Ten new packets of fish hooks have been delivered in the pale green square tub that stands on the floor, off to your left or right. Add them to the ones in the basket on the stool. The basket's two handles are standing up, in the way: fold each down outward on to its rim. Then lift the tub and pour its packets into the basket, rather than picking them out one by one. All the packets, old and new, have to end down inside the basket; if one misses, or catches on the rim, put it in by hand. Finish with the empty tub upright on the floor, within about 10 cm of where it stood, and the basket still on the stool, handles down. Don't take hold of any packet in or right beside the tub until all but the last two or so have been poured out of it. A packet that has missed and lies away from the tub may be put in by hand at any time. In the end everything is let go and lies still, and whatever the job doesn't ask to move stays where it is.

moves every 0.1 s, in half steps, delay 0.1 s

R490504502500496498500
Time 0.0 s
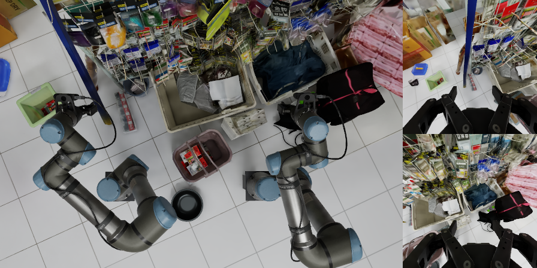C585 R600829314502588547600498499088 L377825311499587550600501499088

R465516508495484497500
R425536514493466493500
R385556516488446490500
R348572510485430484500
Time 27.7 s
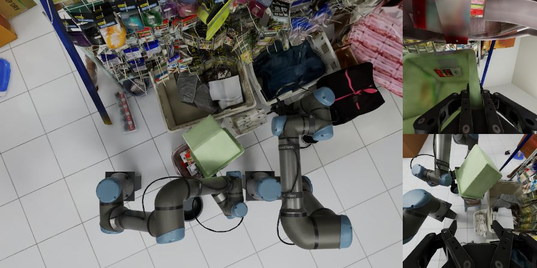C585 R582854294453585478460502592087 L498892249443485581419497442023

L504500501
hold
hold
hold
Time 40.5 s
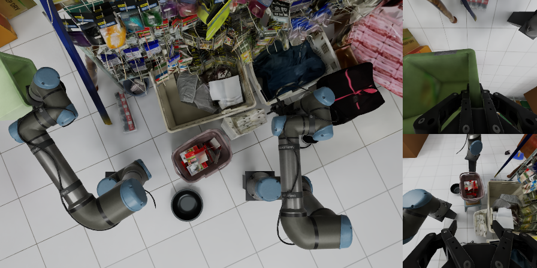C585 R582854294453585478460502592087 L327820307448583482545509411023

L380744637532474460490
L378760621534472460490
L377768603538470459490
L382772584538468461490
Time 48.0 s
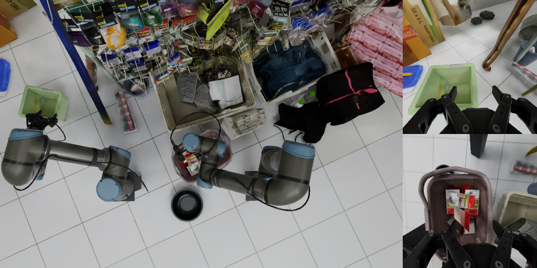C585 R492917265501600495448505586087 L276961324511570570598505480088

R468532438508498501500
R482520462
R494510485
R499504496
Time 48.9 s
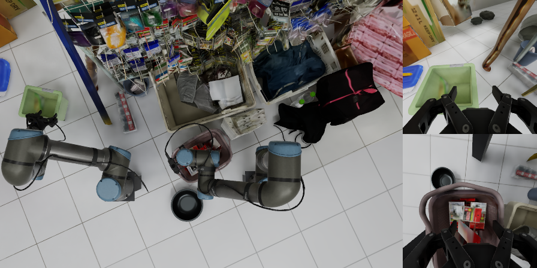C585 R486923255500600500448501585087 L275961324511570570598505480088

R507530505502500500460
R507530505500500500460
R509532505500500502460
R507532505500500502460
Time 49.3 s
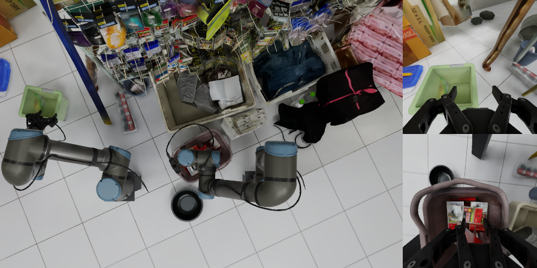C585 R487928255500600500448500585040 L275961324511570570598505480088

R509530505500500500471
R509528507500500500487
R516524510
R520520513
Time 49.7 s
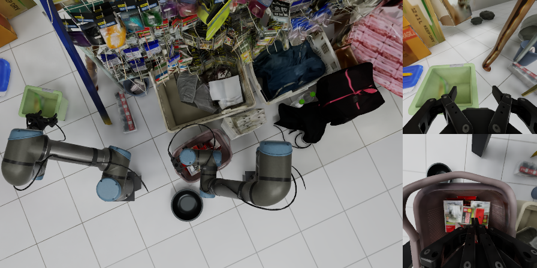C585 R489933256500600500448499585004 L275961324511570570598505480088

R527512514
R527508516
R527504516
R527502516
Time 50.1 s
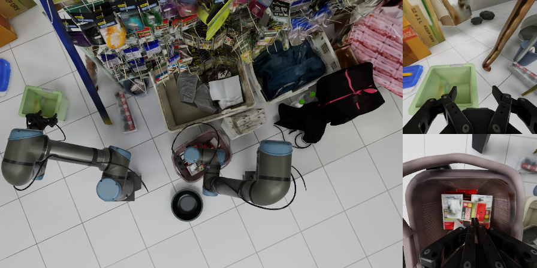C585 R494936259500600500448500585004 L275961324511570570598505480088

R527502514
R527502516
R527502516
R527500516
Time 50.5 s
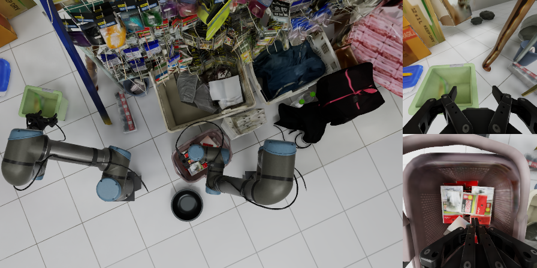C585 R499936261500600500448500585004 L275961324511570570598505480088

R527500516
R527502516
R533490517499500504497
R539476518497502507497
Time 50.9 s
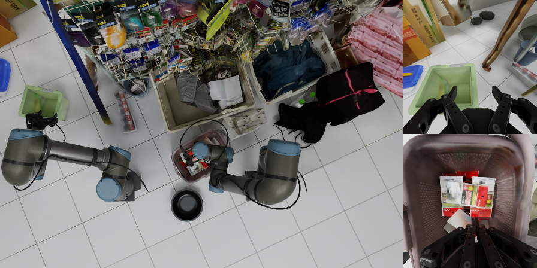C585 R504937264500600500448500585004 L275961324511570570598505480088

R558454523492502513497
R575446528490504516500
R591436534489504520500
R593434536489504522500
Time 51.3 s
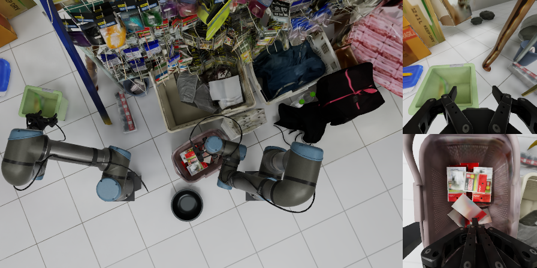C585 R515929268491600496449499586001 L275961324511570570598505480088

R597430537489504522500
R595430537489504522500
R597430537489504522500
R595430537487504522500
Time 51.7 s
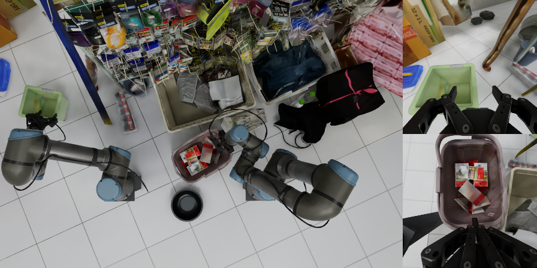C585 R533917275478597489452499588001 L275961324511570570598505480088

R595430537487504522540
R595428539489504522540
R595428539489504522540
R597428539489506522540
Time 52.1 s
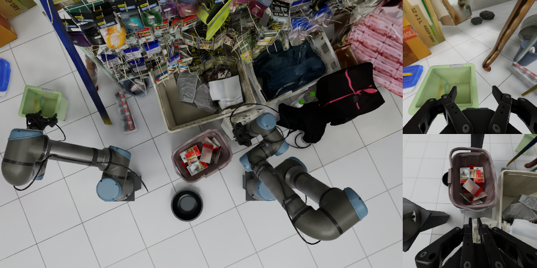C585 R550904282464592482454499589022 L275961324511570570598505480088

R597430537489506522540
R597430537489504522540
R593432536489504520532
R591434536489504520519
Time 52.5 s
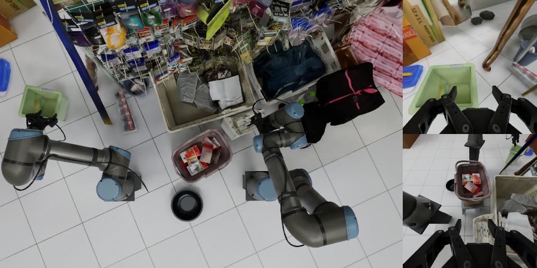C585 R568891289451584477457500590075 L276961324511570570598505480088

R573446529490504516506
R561456525494502513500
R530478513497502507500
R515490506
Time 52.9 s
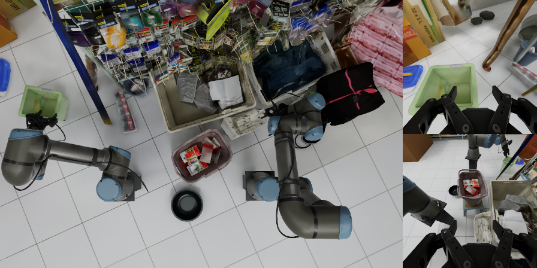C585 R582882294443578474459501591087 L276961324511570570598505480088

hold
hold
hold
hold
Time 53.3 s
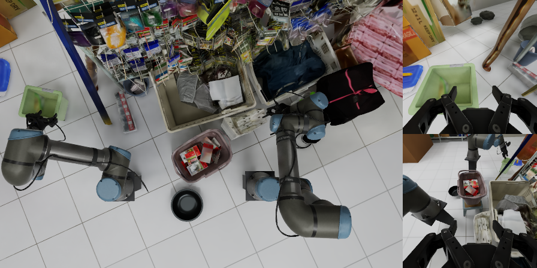C585 R582882294442577474460501591087 L276961324511570570598505480088

hold
hold
hold
hold
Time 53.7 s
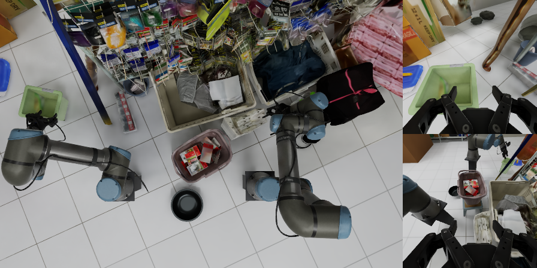C585 R582881294442577474460501591088 L276961324511570570598505480088

hold
hold
hold
hold
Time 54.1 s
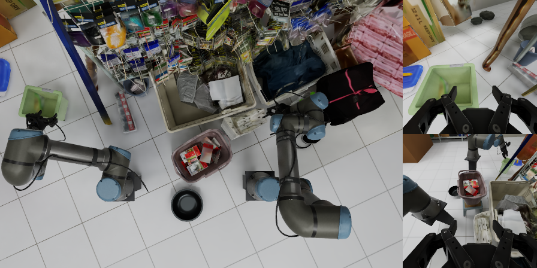C585 R582881294442577474460501591087 L276961324511570570598505480088

done
